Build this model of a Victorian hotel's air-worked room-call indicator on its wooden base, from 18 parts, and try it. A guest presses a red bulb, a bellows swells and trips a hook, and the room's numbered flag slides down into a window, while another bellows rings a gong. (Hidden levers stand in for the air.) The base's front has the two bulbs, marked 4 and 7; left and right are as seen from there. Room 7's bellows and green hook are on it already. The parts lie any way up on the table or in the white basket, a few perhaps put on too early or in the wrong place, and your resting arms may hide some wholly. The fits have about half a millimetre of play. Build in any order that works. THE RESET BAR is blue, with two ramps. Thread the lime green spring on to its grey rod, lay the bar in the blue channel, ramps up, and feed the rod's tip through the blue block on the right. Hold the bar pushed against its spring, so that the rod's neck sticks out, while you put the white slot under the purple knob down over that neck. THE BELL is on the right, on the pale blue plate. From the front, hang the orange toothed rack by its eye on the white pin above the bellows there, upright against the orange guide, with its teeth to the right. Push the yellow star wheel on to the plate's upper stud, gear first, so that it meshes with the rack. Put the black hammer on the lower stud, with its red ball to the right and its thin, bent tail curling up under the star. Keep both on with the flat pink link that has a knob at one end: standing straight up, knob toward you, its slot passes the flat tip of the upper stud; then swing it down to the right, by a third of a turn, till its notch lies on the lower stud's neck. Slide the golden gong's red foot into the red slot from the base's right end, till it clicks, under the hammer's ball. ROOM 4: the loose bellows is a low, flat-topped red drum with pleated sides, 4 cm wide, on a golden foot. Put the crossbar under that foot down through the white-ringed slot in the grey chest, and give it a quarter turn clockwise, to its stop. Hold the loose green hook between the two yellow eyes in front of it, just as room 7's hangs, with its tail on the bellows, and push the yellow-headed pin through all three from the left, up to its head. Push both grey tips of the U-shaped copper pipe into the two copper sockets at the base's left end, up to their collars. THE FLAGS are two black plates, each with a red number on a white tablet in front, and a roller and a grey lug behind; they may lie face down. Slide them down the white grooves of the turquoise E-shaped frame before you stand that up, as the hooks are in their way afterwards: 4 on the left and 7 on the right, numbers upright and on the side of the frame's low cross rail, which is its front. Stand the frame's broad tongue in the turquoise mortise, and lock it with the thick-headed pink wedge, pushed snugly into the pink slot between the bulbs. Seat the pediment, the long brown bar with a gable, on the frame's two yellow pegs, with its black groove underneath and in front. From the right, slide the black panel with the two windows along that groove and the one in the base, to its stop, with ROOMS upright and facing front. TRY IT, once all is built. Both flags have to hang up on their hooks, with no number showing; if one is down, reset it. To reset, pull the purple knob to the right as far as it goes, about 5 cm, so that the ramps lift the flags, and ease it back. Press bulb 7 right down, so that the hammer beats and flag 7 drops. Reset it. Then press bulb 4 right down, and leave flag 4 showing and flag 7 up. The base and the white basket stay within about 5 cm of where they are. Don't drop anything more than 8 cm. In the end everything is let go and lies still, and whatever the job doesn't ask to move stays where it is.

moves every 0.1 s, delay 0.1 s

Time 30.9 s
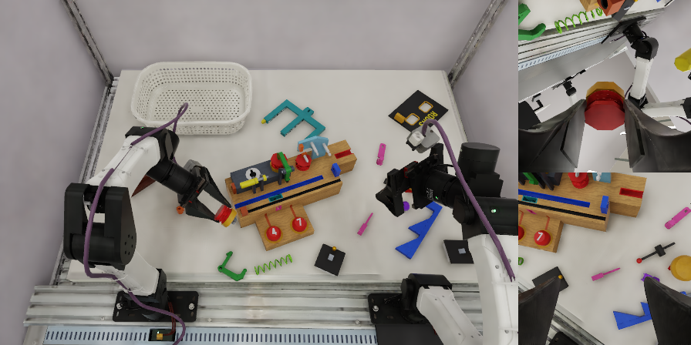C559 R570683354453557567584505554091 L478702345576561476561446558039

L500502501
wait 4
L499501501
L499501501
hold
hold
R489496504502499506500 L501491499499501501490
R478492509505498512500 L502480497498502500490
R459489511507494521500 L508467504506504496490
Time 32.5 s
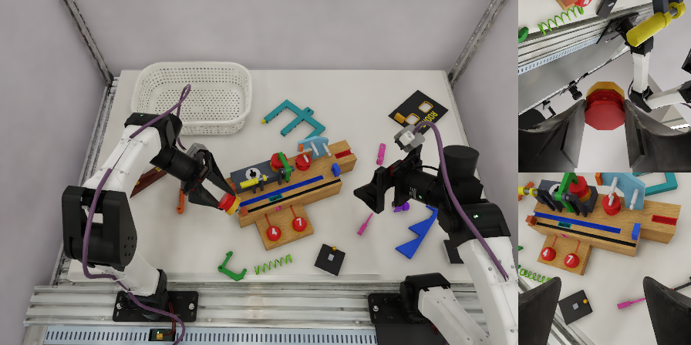C559 R552683357431538562572526564083 L483691350578559480561433542039

R426479486498467539492 L541475515536520476490
R438482485495467535493 L541477518537521474490
R446485484495467531500 L541478519536521474490
R448491487495474523500 L539484519532519476490
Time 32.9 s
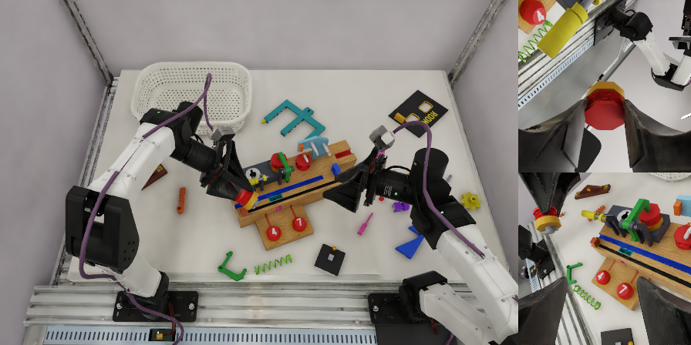C559 R533685355408516537540552576074 L494686352585548480551414508039

R447497490495480516500 L536490517528518478490
R451494488499486510500 L528496514522514482490
R459495489500490507500 L523498511518511485490
R476492495502496505500 L516497509513508489490
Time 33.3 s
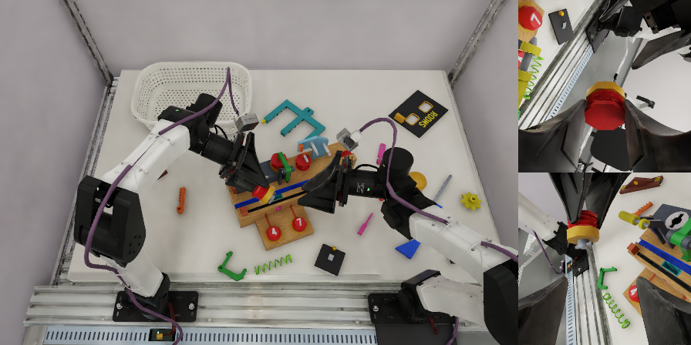C559 R517688350402508516518562576074 L502686354589540476537408484039

R487490500503500503500 L511496507509505491490
R495491504503502502500 L508497505505504494490
R496492504503502502500 L506497505504503495490
R496492502503501502500 L505497504503503495490
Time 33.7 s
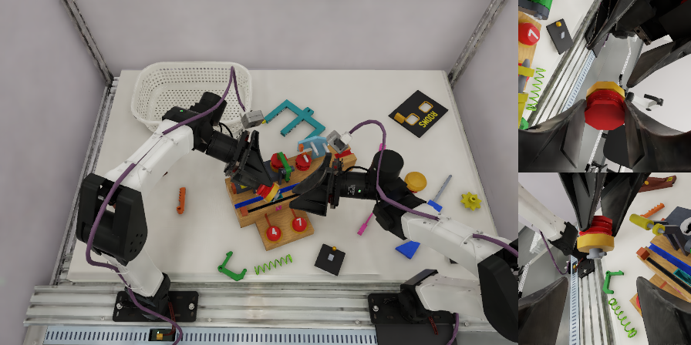C559 R515687350401506516516562577074 L504685355590538476533408479039

R496492502 L505497504503503496490
R497494501 L505497503503502496490
R498495501 L504496502503501497490
R499495502 L502497501
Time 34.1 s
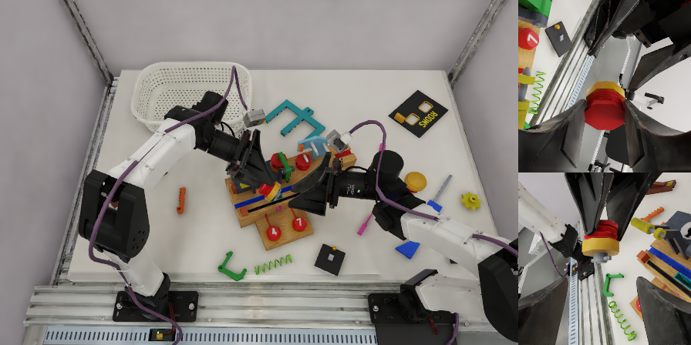C559 R515686350401505516516561578074 L505685356590535475529407476039

R499496501 L501498500
R499497501
R499497501
R499497501
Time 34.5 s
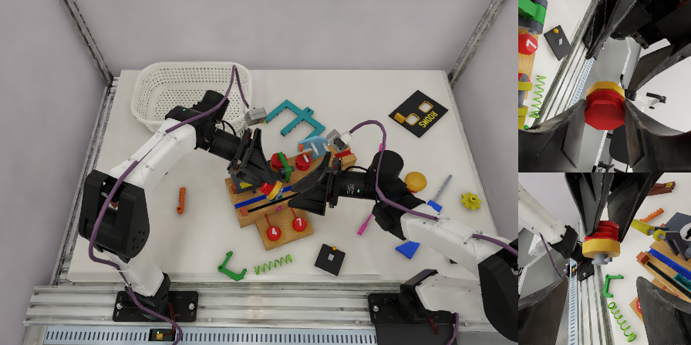C559 R514686350402505517516561578074 L505685356591534475528407475039

R500498501
hold
hold
hold
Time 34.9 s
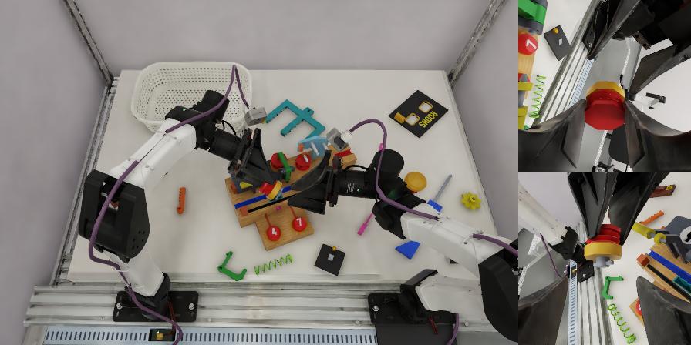C559 R514685351401504517516560578074 L505685356591534475528407475039

hold
hold
hold
hold
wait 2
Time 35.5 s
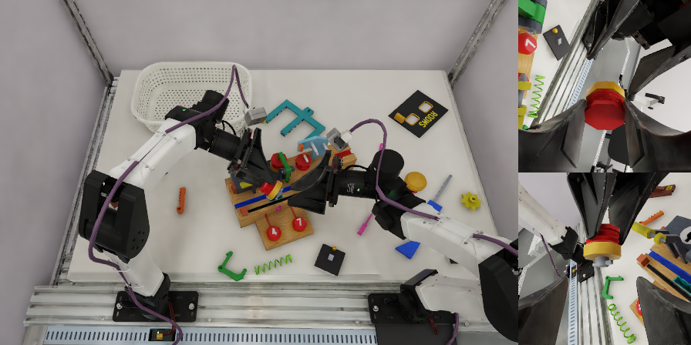C559 R514685351401504517516560578074 L505684356591534475528407476039

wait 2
L499502500
R504490497498497507500 L499502500
R509480494496494514500
R520489497492496515500
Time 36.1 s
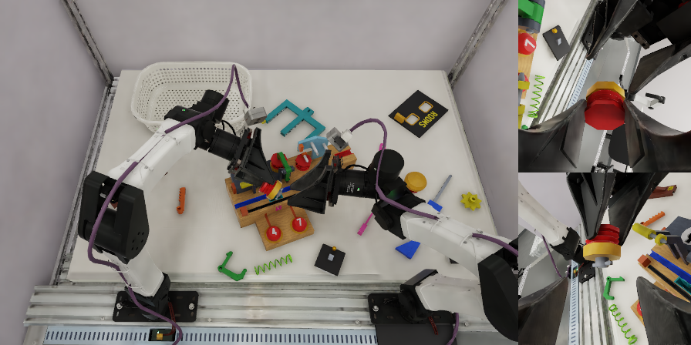C559 R514682351401500515512562578074 L505684356591534475528407475039

R531505500488498513500
R523515495488498507500 L500502500497499503490
R510512490491496504500 L501502500495498505490
R500504486496495502500 L507501499491497510490
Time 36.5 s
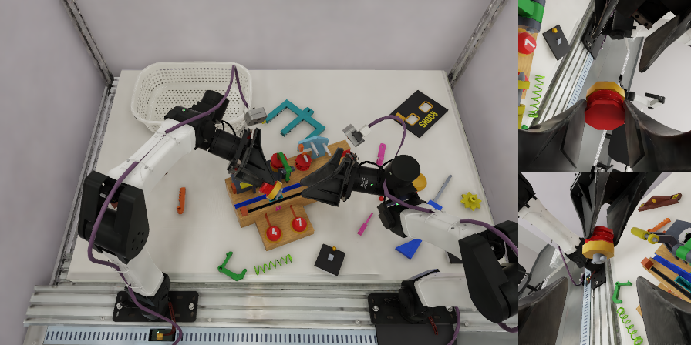C559 R521683354402491517506570571074 L505684356591534475529407476039

R499504488498496501500 L514500500488495515490
R500508490497497500500 L519497501490496515490
R500509492497498499500 L520495505492497513490
R500510492497498499500 L513501508494497510490
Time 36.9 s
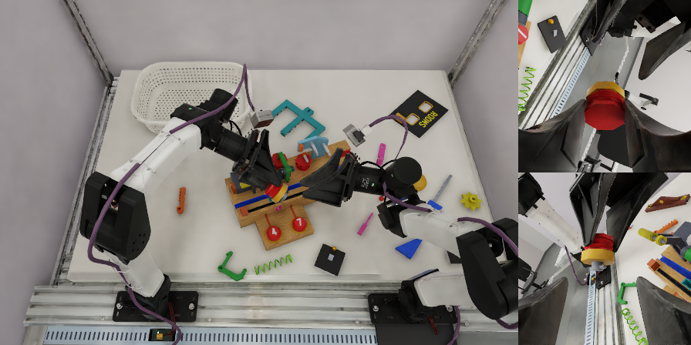C559 R521682353402489514503569572074 L510682353587541473538409483039

R500510492497498499500 L507505508495496507490
R501510493497499499500 L502507508496497506490
R501508495497499499500 L502505507497497504490
R500504498 L502505507498498503490
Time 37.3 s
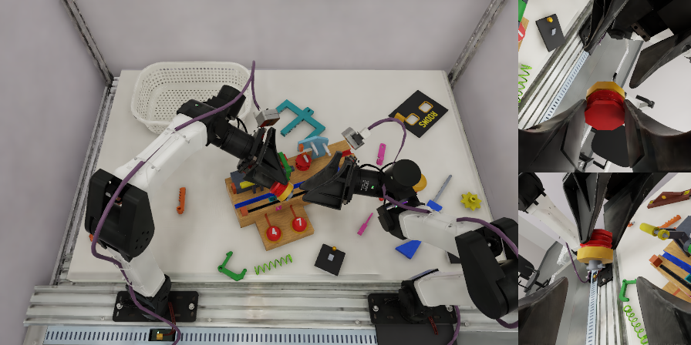C559 R521684351401490513503571570074 L511682354586544473541410486039

R500501499 L502505507499498503490
L502504507
L501502505
L501500503
